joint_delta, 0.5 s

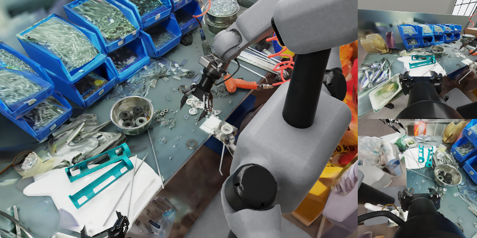R joints -96 -48 48 123 82 -5 -25, 363 -64 119, 9 59 -81, 99 -11 3, 88. L joints 136 -50 -109 -123 -57 31 49, 300 426 176, 74 -36 -57, -42 -91 3, 88. Camera -71 542 1016, 39 -49 -78, -78 -62 0

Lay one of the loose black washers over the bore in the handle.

R502326462481565548500500
